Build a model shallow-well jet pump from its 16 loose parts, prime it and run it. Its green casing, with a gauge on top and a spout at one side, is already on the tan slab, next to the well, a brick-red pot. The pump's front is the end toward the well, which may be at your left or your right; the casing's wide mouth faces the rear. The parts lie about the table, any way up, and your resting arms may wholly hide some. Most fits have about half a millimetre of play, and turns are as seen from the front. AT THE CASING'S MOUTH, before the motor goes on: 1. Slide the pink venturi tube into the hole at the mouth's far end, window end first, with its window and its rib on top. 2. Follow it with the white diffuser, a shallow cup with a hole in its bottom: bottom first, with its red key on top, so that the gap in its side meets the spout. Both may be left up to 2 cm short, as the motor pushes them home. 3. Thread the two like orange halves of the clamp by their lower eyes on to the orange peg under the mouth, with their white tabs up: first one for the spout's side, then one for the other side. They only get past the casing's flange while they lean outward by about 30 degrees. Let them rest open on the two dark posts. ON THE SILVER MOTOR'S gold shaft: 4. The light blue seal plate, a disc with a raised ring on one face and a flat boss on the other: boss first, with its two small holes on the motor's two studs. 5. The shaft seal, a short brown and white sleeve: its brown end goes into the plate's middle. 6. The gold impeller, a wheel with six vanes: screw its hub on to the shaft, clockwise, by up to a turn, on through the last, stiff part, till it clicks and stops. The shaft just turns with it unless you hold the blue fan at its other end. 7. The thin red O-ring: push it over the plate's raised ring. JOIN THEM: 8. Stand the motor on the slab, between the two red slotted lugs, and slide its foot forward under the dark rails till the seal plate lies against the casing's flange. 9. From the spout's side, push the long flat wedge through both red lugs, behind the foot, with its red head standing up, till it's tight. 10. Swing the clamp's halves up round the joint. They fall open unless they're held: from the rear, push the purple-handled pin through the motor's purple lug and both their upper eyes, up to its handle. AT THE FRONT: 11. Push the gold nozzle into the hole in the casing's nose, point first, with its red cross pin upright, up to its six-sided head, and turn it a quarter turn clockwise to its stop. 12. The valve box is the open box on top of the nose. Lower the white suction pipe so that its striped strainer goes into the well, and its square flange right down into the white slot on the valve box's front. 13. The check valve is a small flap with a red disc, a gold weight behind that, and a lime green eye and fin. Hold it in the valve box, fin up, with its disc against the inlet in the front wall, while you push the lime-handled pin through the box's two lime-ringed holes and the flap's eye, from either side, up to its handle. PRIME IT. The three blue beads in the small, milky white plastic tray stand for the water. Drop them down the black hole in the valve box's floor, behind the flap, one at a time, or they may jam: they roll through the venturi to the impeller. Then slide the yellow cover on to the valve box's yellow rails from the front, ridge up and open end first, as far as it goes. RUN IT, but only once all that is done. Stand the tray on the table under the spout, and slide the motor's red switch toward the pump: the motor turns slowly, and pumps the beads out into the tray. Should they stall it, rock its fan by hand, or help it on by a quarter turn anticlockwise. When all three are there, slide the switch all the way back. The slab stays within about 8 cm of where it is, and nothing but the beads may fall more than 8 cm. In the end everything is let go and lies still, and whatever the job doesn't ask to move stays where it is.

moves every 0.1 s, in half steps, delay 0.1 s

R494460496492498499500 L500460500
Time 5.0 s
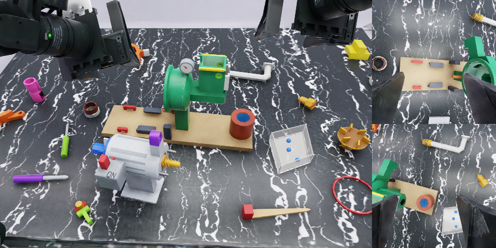C548 R542566363478560577597522511091 L465582365526560576594467494091

R489420491484496497500 L500420500
R475390482470492494500 L500378502
R466378471462490493500 L502346506506500496500
R458398445451488490500 L507358492494506506500
R456420422441488487500 L512382477477514514500
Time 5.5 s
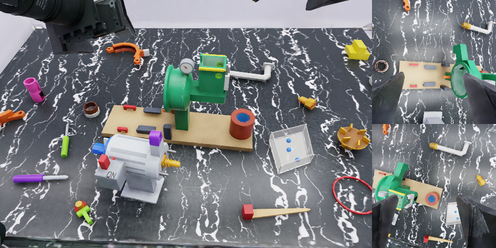C548 R536545365476568569597521512091 L465562366527557578594466493091

R476462426449492488500 L519412465464518523500
R497494434463498491500 L524442454460522527500
R517522441471502492500 L518474445460522525500
R515512459482502495500 L510486445466520523500
R508498479492502499500 L506486450473516518500
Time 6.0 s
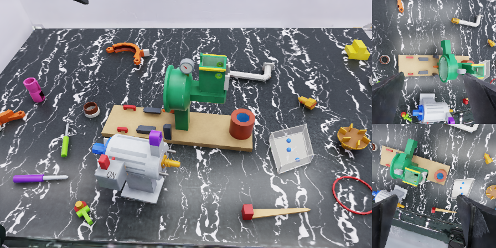C548 R532541357477582553597519512091 L470546365527570567596473490091

R503492488 L507480458479514514500
R500488494 L509478465483512511500
R498488500 L506480472487512509500
R498492502 L506486474487510509500
R498496502 L506486476489510507500
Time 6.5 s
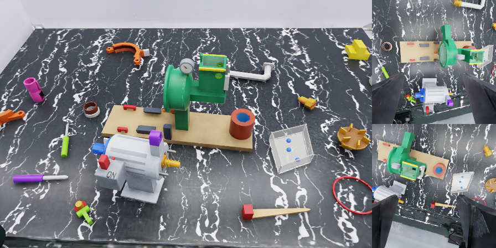C548 R533541355478583551598519510091 L471542360525579557597478488091

L508484479491510507500
L508482479492510505500
L507486483494508506500
L505492484496508504500
L501498486496506504500
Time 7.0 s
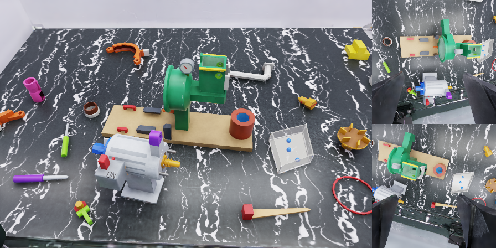C548 R533541355478583551598519510091 L473539359524581553597480487091

L501498490498506502500
L503496492500506502500
L504494496502506500500
L504494496
L504494498
